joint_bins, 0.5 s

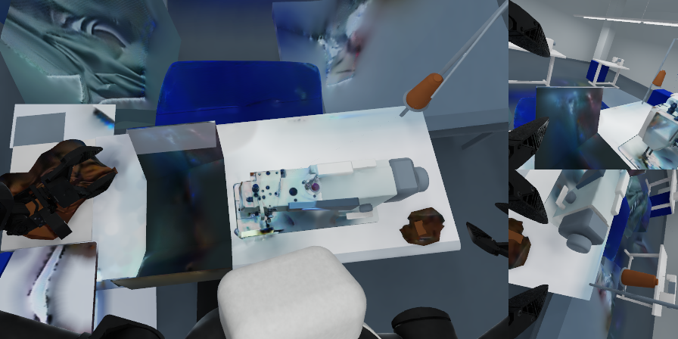R joints 18 -23 -66 -109 5 27 95, 278 -559 246, 72 38 -58, 48 -88 3, 92. L joints 57 110 5 -64 -10 -62 45, 445 411 262, 63 -72 -29, -43 -2 -90, 90. Camera 148 33 1091, 30 -1 -95, -3 -100 0

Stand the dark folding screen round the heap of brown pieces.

128 128 128 128 128 128 128 255 168 152 150 150 128 119 152 199
